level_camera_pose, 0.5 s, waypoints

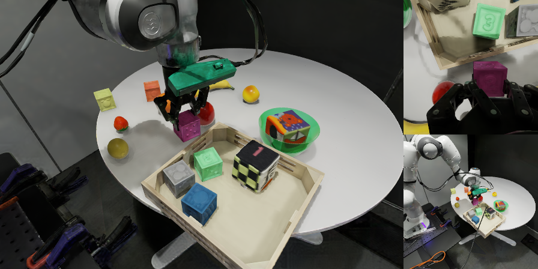R -51 369 467, 2 100 -1, -85 1 -53, 48. Camera 461, -2 66 75, 100 2 0
R487592367502600499415501447048

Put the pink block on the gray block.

R485580358499600500401500483009
